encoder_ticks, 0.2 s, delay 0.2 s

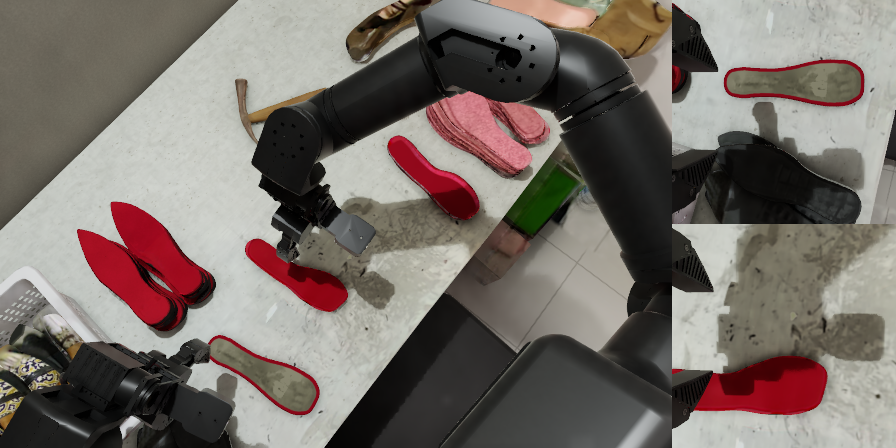R joints -105 -19 132 -84 8 -36 50, 423 -66 73, 1 -1 -100, -17 99 -1, 74. L joints -66 63 -67 -111 -10 -26 -96, 369 243 163, 0 0 -100, -29 96 0, 74. Camera 235 46 958, 18 -18 -97, -72 -69 0
849,1828,3549,1095,2135,1642,2614,74,1295,2760,1285,784,1929,1750,960,74

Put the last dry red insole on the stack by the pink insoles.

889,1897,3513,1178,2124,1617,2630,74,1295,2760,1285,784,1929,1750,960,74
